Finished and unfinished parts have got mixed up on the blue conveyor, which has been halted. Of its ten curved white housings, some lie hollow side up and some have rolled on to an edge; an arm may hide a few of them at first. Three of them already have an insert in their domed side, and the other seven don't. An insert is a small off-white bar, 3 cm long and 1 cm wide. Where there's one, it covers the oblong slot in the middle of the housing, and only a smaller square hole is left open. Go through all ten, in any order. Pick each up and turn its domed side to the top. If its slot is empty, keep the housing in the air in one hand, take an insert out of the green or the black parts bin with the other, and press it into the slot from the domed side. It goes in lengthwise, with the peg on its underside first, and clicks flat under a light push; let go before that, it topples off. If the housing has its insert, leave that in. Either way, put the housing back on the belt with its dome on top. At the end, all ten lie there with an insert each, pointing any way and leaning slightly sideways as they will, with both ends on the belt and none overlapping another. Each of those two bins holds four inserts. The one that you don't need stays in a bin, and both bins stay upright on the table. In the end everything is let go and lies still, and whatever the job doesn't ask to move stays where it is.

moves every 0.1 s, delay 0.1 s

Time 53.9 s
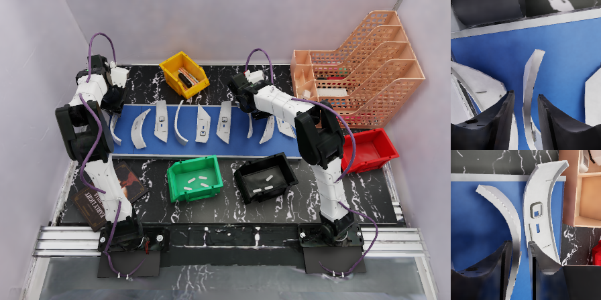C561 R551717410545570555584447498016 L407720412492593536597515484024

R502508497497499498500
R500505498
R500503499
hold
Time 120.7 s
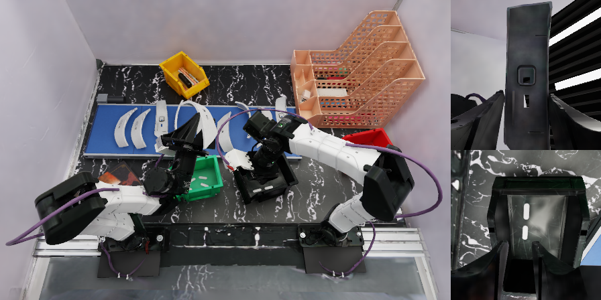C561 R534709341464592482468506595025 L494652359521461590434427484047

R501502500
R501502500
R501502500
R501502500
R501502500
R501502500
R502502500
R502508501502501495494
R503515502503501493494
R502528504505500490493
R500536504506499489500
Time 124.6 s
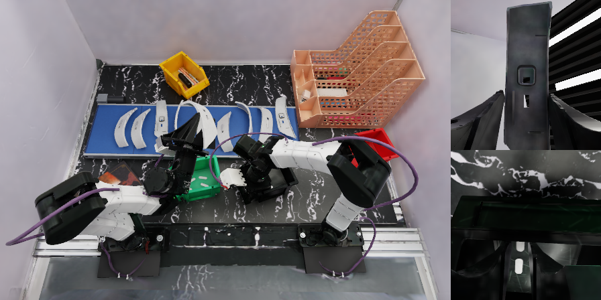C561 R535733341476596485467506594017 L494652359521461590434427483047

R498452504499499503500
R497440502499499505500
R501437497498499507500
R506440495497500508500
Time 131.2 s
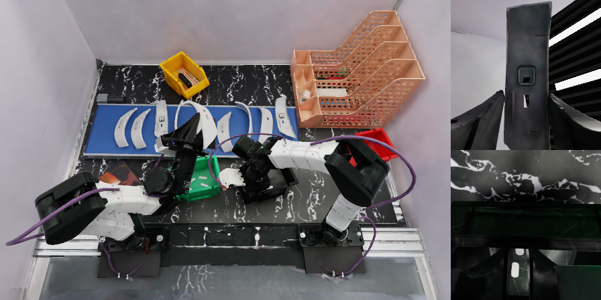C561 R534734342476596487467504594012 L494652359521461590434427483047

R501505497
R501505496
R501505496
R501504496
R501504496497499500490
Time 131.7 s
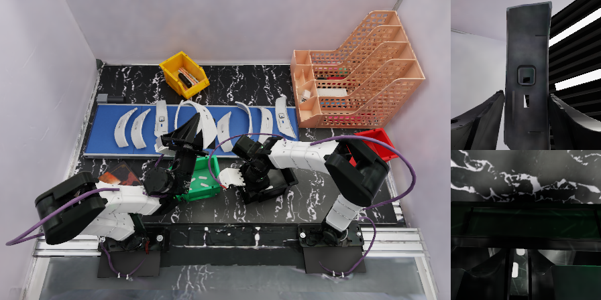C561 R534734342476596488467504594010 L494652359521461590434427483047

R501504496497499500490
R501502496497499500492
R501499497497499500492
R500490499497499500492
R499481501497499500492
R499465502497499500492
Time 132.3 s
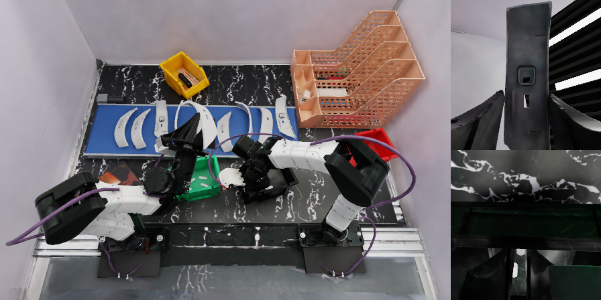C561 R534734342476596487467504594009 L494652359521461590434427483047

R497450504
R498440503
R501434501
R504442498
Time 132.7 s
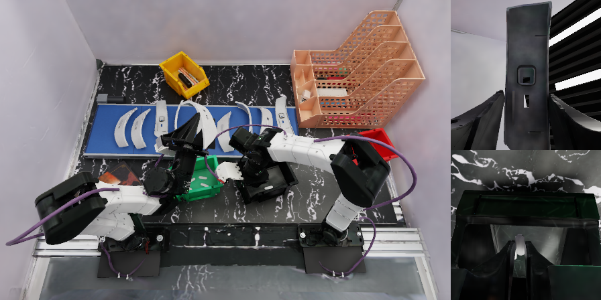C561 R532724343477596486467506594009 L494652359521461590434427483047

R506453497
R508470495
R507479496
R503482498
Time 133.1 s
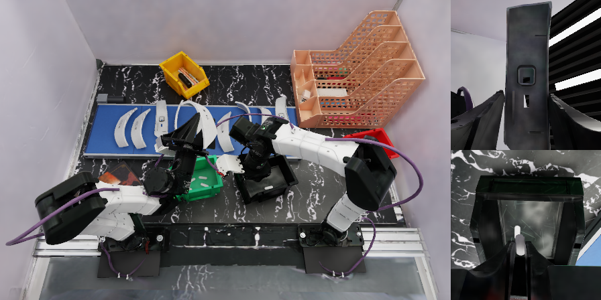C561 R533715343478597485467507594009 L494652359521461590434427483047

R500483500500499504492
R498482501501499504492
R498483502501499505492
R498484502501499504492
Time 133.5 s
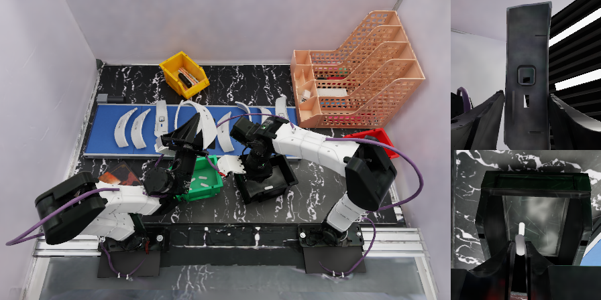C561 R534714342479597484467508594009 L494652359521461590434427483047

R499489501501499503492
R500496499
R500501499
R500502499
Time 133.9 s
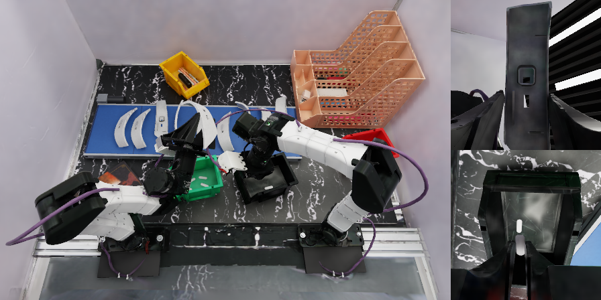C561 R533710343476596485466506594009 L494652359521461590434427483047

R500502500
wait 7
R502501501499502500492
R503500502498504500492
R506497503495509501492
R509495505493513502492
R512491505490519503492
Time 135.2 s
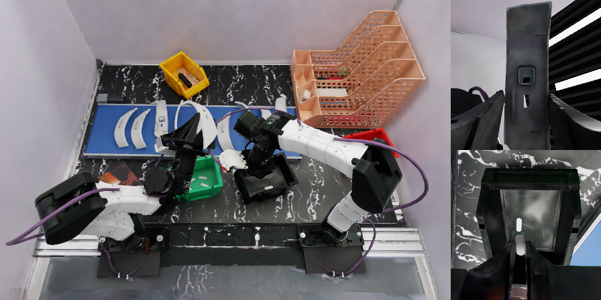C561 R534710344475596485469507595009 L494652359521461590434427483047

R512487504489522504492
R511483503488524505492 L503500496500503500490
R508479502488524507492 L507500492500505500490
R506475500488525507492 L516500482500509500490
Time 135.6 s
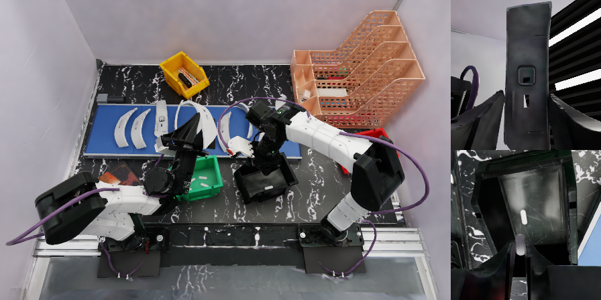C561 R539708347469593481489516598009 L494652359521461590434427484047

R504472498489525508492 L524500473500514500490
R500471495490524507492 L528500466501517500490
R498471494490522507492 L527500464501517500490
R497474494491519506492 L524501466500516500490
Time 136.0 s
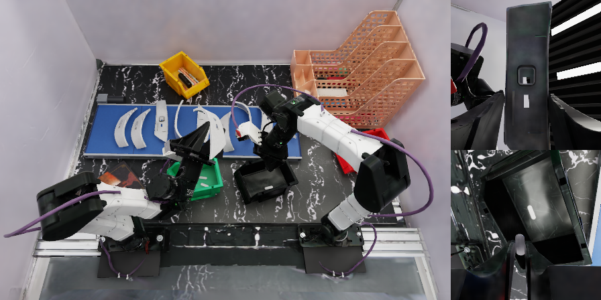C561 R541703348460590482511525596009 L502652351533461586432427493047

R495471493491521507492 L522501466500516500490
R494467492490523507492 L522501466500515500490
R490460490490526508492 L518501471500513500490
R487456489490527508492 L514501477500510500490
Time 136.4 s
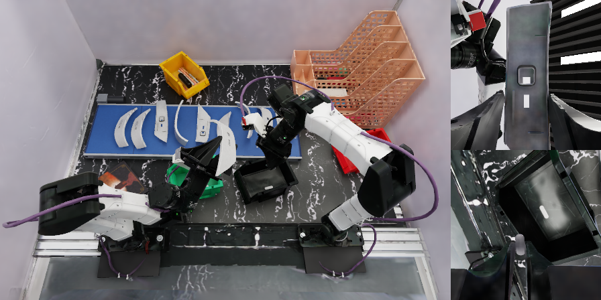C561 R541696347452586484528532590009 L509652340547461579432427504047

R485454486489528509492 L507501488500506500490
R485454485489528509492 L503501495500503500490
R485453484488528509492 L502500498
R485452485488528509492 L501500498
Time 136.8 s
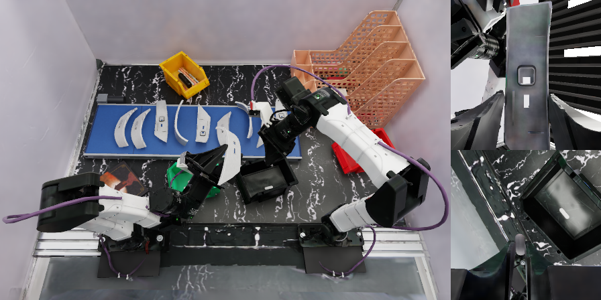C561 R538684344443582492547541578009 L512652336551461576433426508047

R486452485488528510492 L501500498
R486453484488527510492
R488454485489527510492
R488454486489527510492
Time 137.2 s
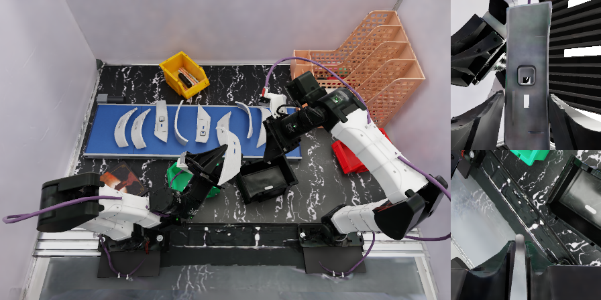C561 R535672340435576501561551560009 L512652335552461576433427508047

R489456489489527510492
R490459492490528510492
R490461495490529509492
R490462497491529509492
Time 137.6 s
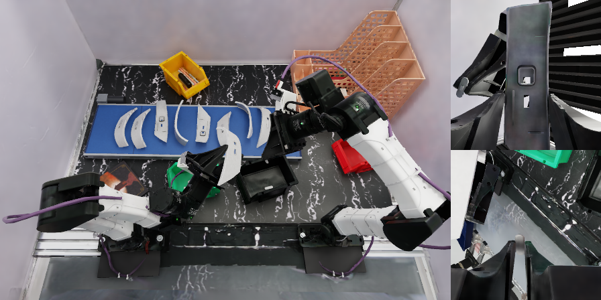C561 R532660335430571509568562539009 L512652335552460576432427509047

R488461499492529510492
R487461501492529511492
R486464503493528511492
R485465505494528512492
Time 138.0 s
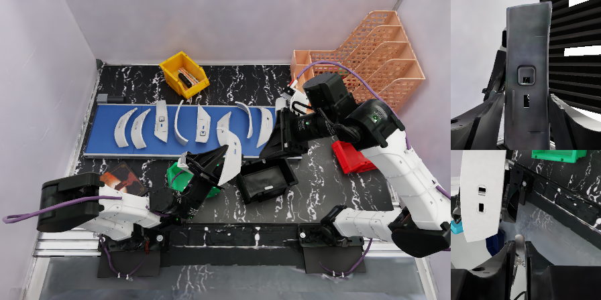C561 R529651331429568518570570516009 L512652335552461576433427509047

R481474507495524511492
R479482509497521511492
R482486512499516509492
R484492513501512507492
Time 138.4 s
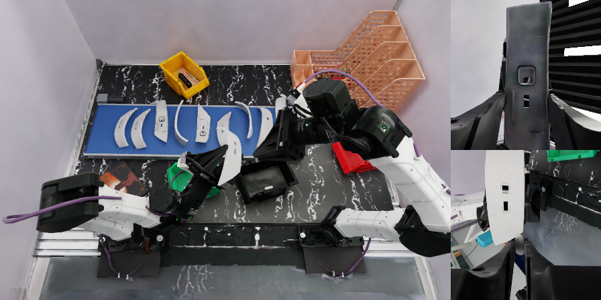C561 R525646329428565525567575499009 L512652335552461576433427509047

R486497513502509505492
R486501511503507504492
R486502510503505504492
R488500510503505504492
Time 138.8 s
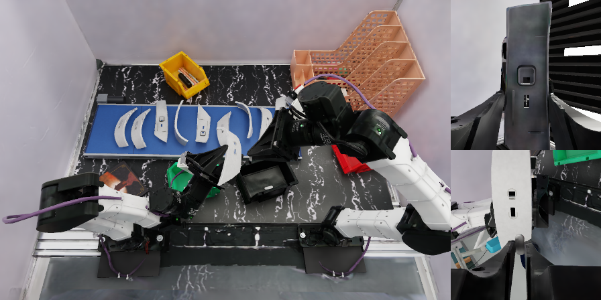C561 R522646330428564528565576494009 L512652335552461576433427509047

R488499510504504504492
R488499508504504504492
R489499508504504503492
R491497508504504503492
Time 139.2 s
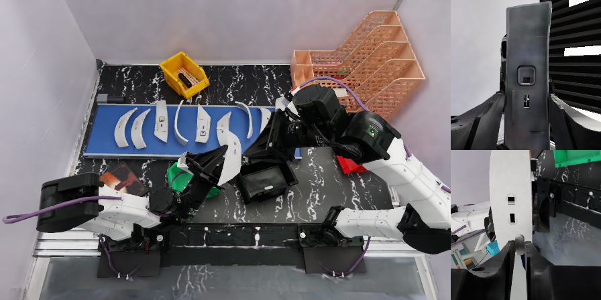C561 R520648330428564528565576493009 L512652335552461576433427509047

R493495509504504503492
R494495509504503503492
R494495508503503503492
R494495508503503503492
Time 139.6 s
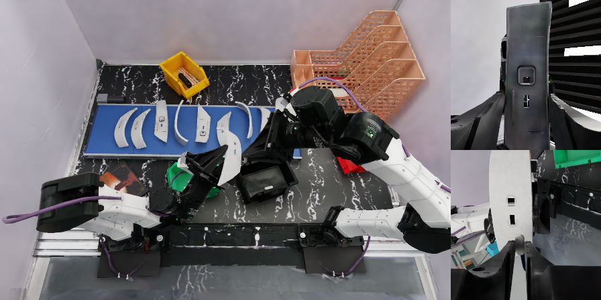C561 R519648330428563529564576493009 L512652335553461576433427509047

R495496507503503503492
R496498505502502502492
R497500503
hold
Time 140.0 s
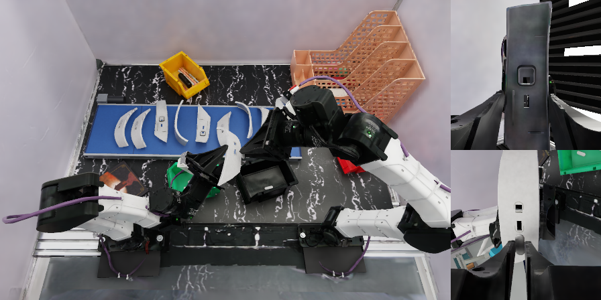C561 R518647332428561533562578494009 L512652335553461576433427509047

hold
R501501499
R501502498
R501501498
R501501498
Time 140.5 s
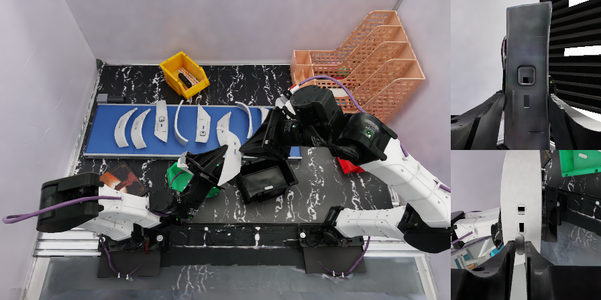C561 R518647332427560533562578494009 L512652335553461576433427509047

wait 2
R498503501499499499492
R496505502
R494506503498499499492
R492508505498498499492
R491508506497498499492
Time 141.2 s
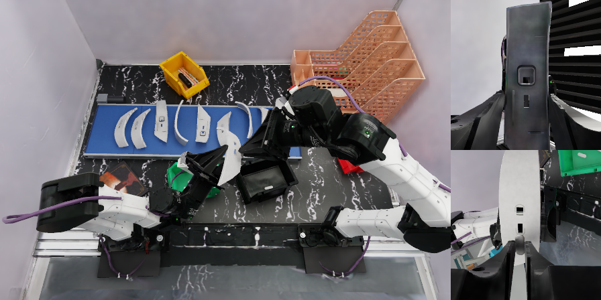C561 R517648333428561533562578493009 L512652335553461576433427509047

R490508506497498499492
R491506505
R493503504
R496501503
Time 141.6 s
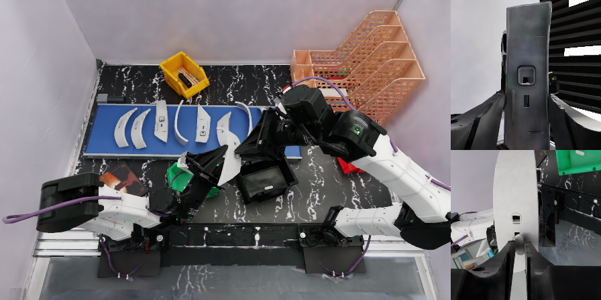C561 R515650333428563530564577492009 L512652335553461576433427509047

R497501503
R497501503
R497501503
R497501503
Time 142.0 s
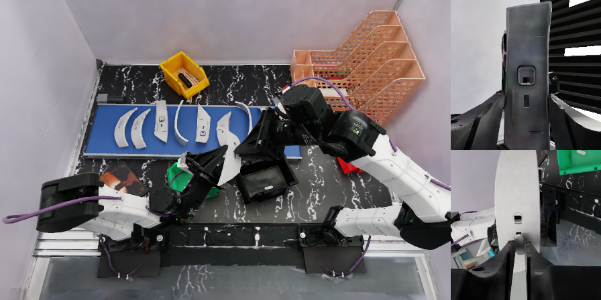C561 R515650333428563530564577492009 L512652335553461576433426509047

R497501502
R498501502
R498501501
R498501501
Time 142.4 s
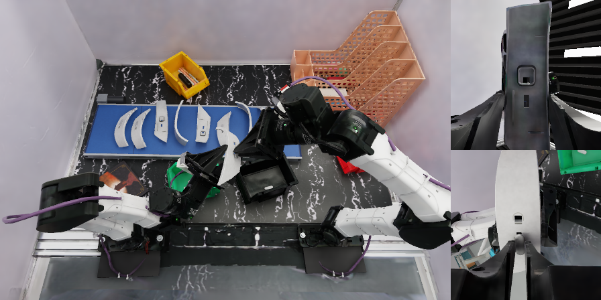C561 R515650333428563529563577492009 L512652335552461576433427509047

hold
R499501501
hold
L501499499
L501499499
L501499499
L502499499
L502499499
R503499503501501500492 L502499498
R506496504503502500492 L502499498
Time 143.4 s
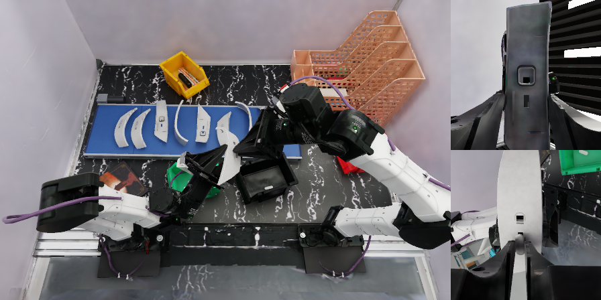C561 R514650334427562529563578493009 L512652336552461576433427508047

R507497502502502499492 L502499498
R507499500
R505502499
R503504499499501498492
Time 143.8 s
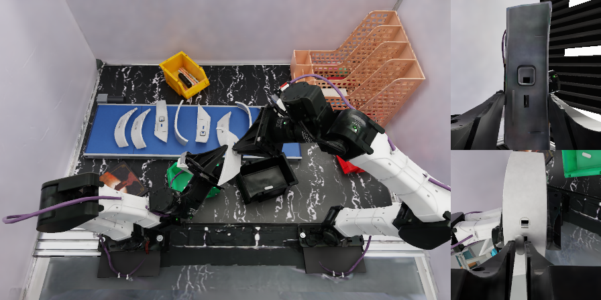C561 R514649335426560530562578493009 L512652335552461576433426509047

R501505499
R502505499
R502506499498500497492
R503507499498500497492 L499498501
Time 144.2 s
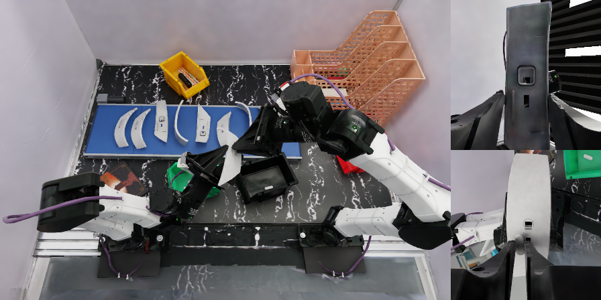C561 R514648335426560531561579494009 L512652335553461576433426509047

R503507498498500497492 L499498501
R503506497498500497492 L499498500
R503507497498500496492 L499498499
R503507497498500496492 L499498500
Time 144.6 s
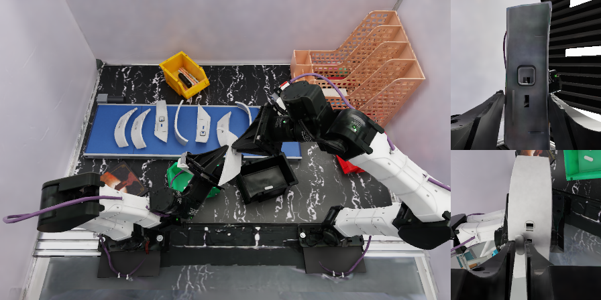C561 R514648336426560531561579494009 L512653335553461576433426509047

R503507496498500497492 L499498500
R504505496498500497492 L499498500
R504505496498500497492 L500498499
R503506497498500497492 L499498500
R503505497498500497492 L499498500
R503505497498500497492 L499498500
R503505497498500497492 L500498500
R503504497 L499498500
R503504497 L499498500
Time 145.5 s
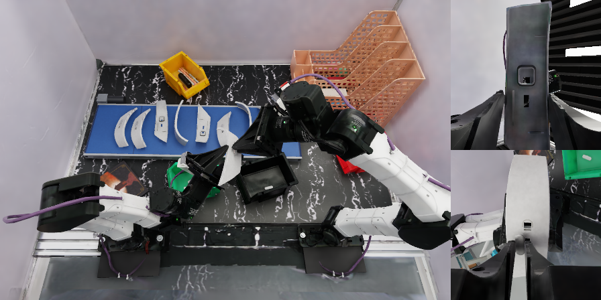C561 R514649335426560531561579493009 L512652335553461576433426509047

R503503497
R503503497 L499498500
R503503497
R502503497
R502503497
R502503497
R503503497
R503503497
R503503497
R502503497
R505502497499500498492
R508501496500500498492
R509500496
R508502496
R508502496
R506503497
R503505497499500497492
R501507497498499497492
R502507497498499497492
R502507497498499497492
R502506496498499497492
R502506496499499497492
R503505496
R503505496
R502505496
R502504497
R501504497
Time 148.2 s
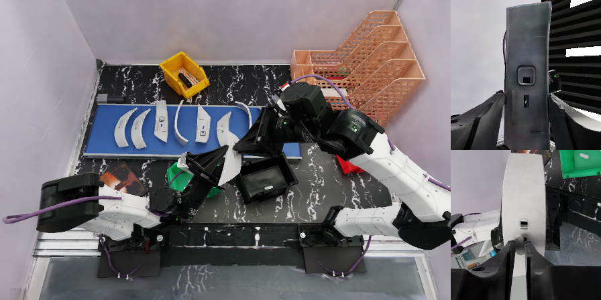C561 R514649335427561531562578492009 L512653335553462576433426509047

R501503498
R501502498
hold
hold
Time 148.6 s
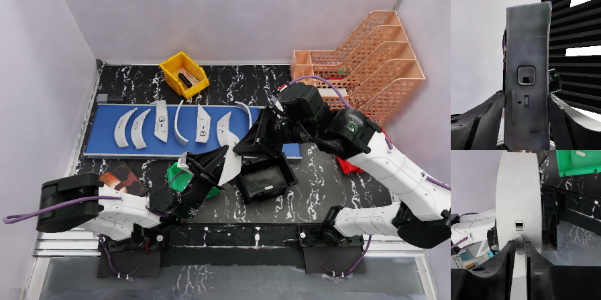C561 R514651335428563529564577492009 L512652335553461576433426509047

hold
R500501500
R500503501500500499492
R499505501
R499506502499501498492
R498508502
R497510501498500497492
R497511501498500497492 L500498500
R497512501497500497492 L501496499501501499490
R496514500497499497492 L503494498
R495517499496499496492 L504491497502502498490
R494519499496499495492 L505490496502502498490
R494521499495499495492 L506488497503502498490
R493523499495499494492 L507487496503503498490
R492525498494498494492 L507485496504503498490
R495518498495499496492 L505487496503503498490
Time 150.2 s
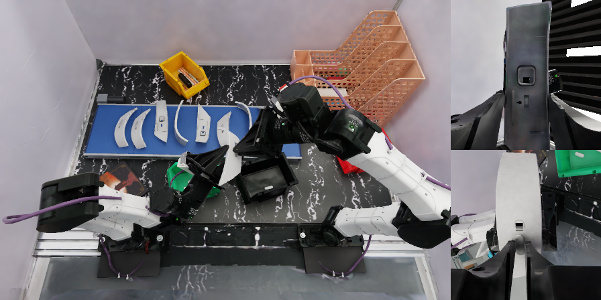C561 R514651335429563530564576492009 L513653335553462576434426509047

R496513498496499497492 L504489497502502498490
R498509498497499498492 L503491497502502498490
R499506498498499499492 L502492497
R499503498 L501494498501501498490
R500501498499500500492 L500495498
R501498498500500501492 L499496499
R502496498 L498497500500500498490
R500499499 L499496499
R499501499 L500496498
L499496499
L499496500
L499496500
L499496500
L499496500
L499496500
L499496500
L499496500
L499496500
L499496500
L499496500
L499497500
R499502499 L499497500
R499502499 L498498500
R499503499 L498498500
R499503499 L498498500
R499503499 L498498500
R499503499 L498498500
R499503499 L498498500
R499503499 L498498500
R499503499 L498498500
R499503499 L498498500
R499503499498500499514 L499498500
R499503499498500499508 L499498500
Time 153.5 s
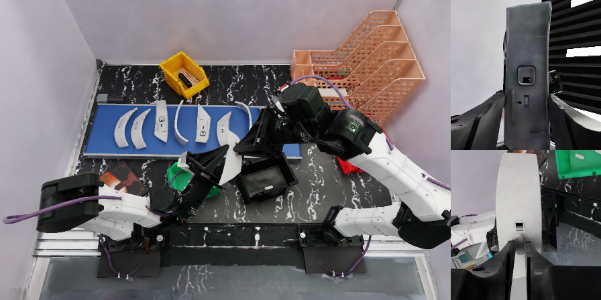C561 R515651335429563531564576492009 L513652336553462576434426509047

R499503499498500500507 L498498500
R501504498 L497497499
R501504498 L497497499
R500504499 L497497500
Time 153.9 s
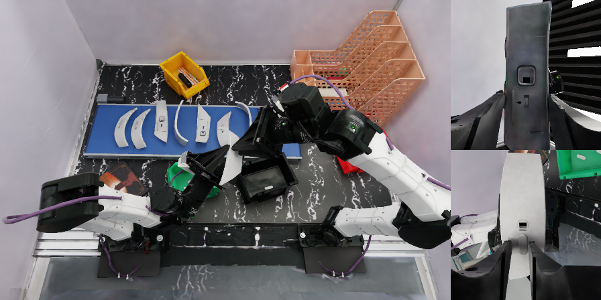C561 R514650335428562531564577493016 L513653336553462576434425509047

R500504499 L497497499
R511494502502504498500 L497498500
R522485505506508498500 L497498500
R524483505506508498500 L496498500
R523479506509512500500 L497500500
R520476507512517501500 L496504501
R517483515516523500500 L495506502
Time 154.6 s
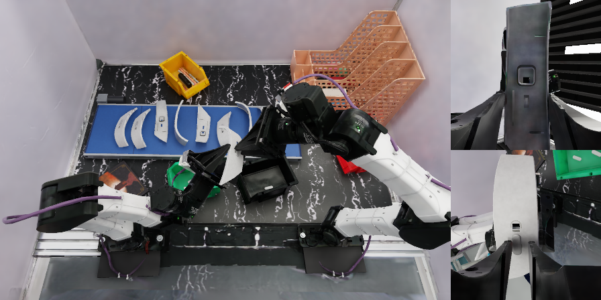C561 R516649335430563534565576493016 L514651335554460574433426509047

R514488522518527501500 L494506503
R514489528519530501500 L494507503499497501490
R515489532520532501500 L495507504499497501490
R515490532519531499500 L495507503
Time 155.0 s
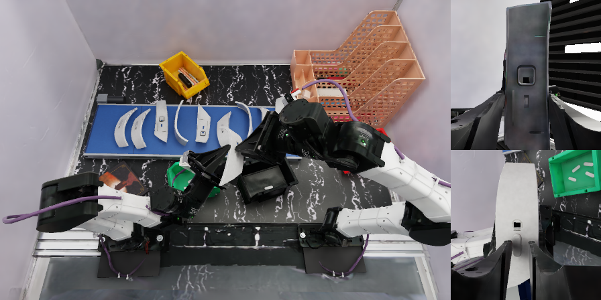C561 R516649334437559551566575495016 L513651335554460574433427509047

R516489532518529498500 L496505502
R516488530514524499540 L497503501
R516486525510519501540 L497501501
R514484519507514504540 L499502501
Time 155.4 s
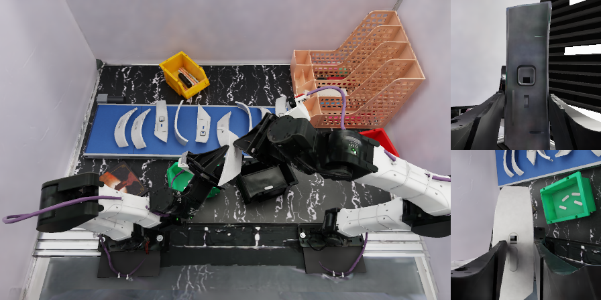C561 R517651339451555568570571493041 L512651335553460575432427509047

R510481512505509506526 L502506502
R507481509504507507521 L503507502499499504490
R506481507503506508510 L504507502499499504490
R505482506502505508500 L505508502499499504490
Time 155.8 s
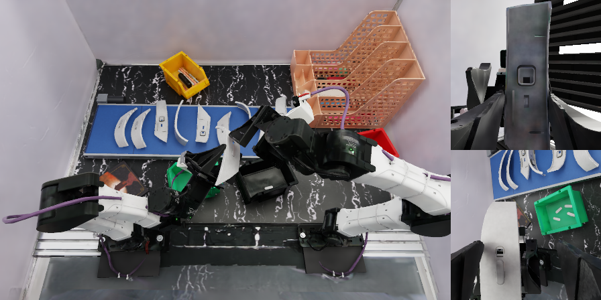C561 R519651342457553573571570491079 L511650335552458575430429508047

R504483504502503507500 L505508501499500504490
R502485503502502506500 L505508501499500504490
R500488502501501505500 L505507501499500504490
R498491501501500504500 L505507501499500504490
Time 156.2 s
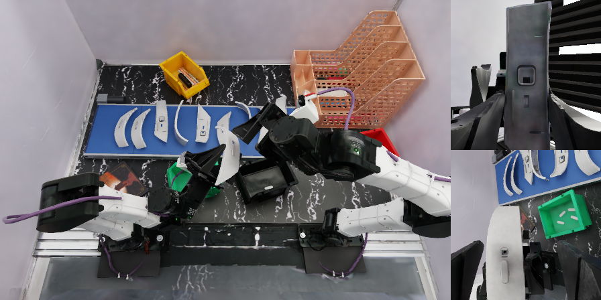C561 R521649342457550575568572490079 L511650335551458575430429508047

R492501502501501502500 L505507501499500504490
R488509502 L505507501499500504490
R487513503500502499500 L505507501499500504490
R486520502 L505507501499500504490
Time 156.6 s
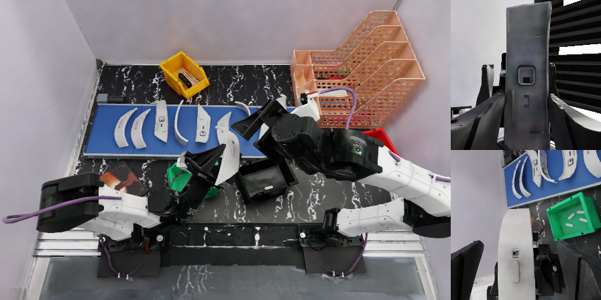C561 R520646343456547576565576490079 L511650335551458575430429508047

R485524500499500496500 L505506501499500504490
R486525498499499496500 L505506501499500504490
R487522497499499496500 L505506500499500504490
R487520497499499496500 L504505500500500503490
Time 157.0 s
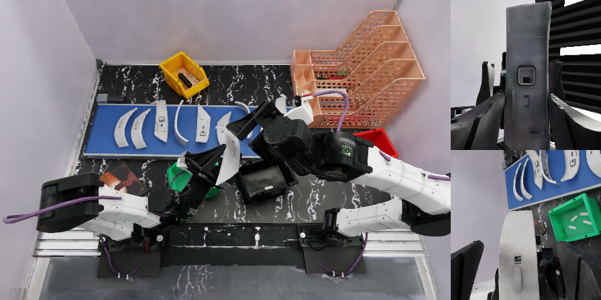C561 R517648344457546578564576489079 L511651335551459575431428508047

R488520497499499496500 L503503500
R490519496498498496500 L502501499
R493517494498496496500
R494515494498496495500
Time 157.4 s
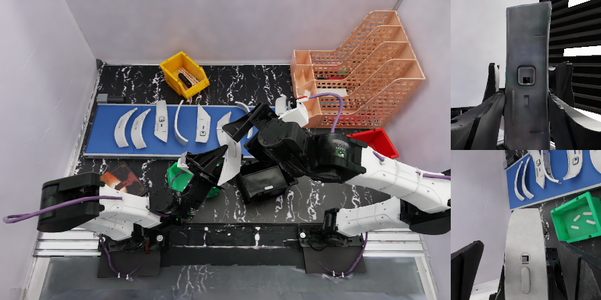C561 R515649344457546578563577489079 L512652335552461576432427509047

R495516494498496495500
R495516494498496495500
R495516494498496495500
R495516494498496495500
R495516494498496495500
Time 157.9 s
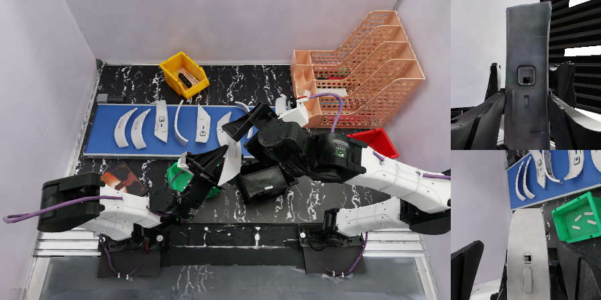C561 R514649344457546578563577490079 L512652335552461576433426508047

R495515494498496495500
R496512495498497496500
R498508497499498497500
R500504499
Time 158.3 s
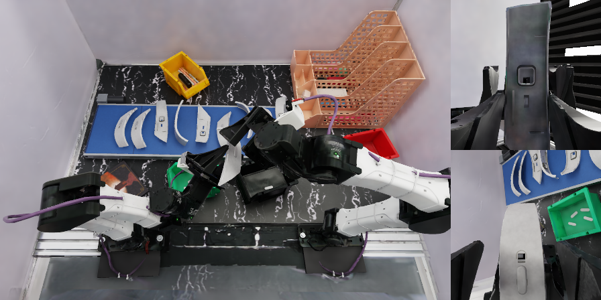C561 R513652343456548576565575490079 L512652335552461576433426508047

R501502500
hold
hold
hold
